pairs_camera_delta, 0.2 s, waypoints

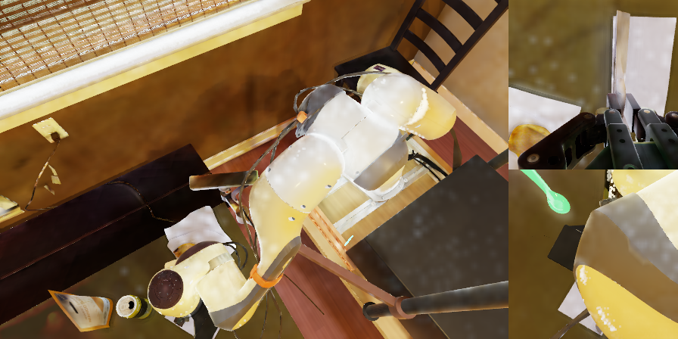R -162 378 870, 0 45 89, -48 78 -40, 9. Camera 1040, 0 -45 -89

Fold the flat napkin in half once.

position x=-10 y=+31 z=+14 rotation rx=+0.2 ry=+0.4 rz=+0.1 grip=-8
